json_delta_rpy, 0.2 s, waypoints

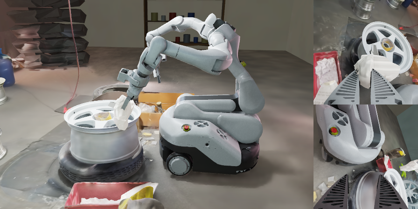R 402 -252 534, -21 71 -68, 24 71 66, 84. L 467 478 578, 47 -34 -82, -13 -94 32, 30. Camera 109 1775 1073, 14 -93 -34, -99 -15 0

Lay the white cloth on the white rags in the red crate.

{"right": {"position": {"x": 0.0, "y": 0.1, "z": 0.0}, "grip": 0.71}, "left": {"position": {"x": 9.6, "y": 25.5, "z": -17.7}, "rotation": {"roll": -0.5, "pitch": -0.4, "yaw": 7.7}, "grip": 0.17}}
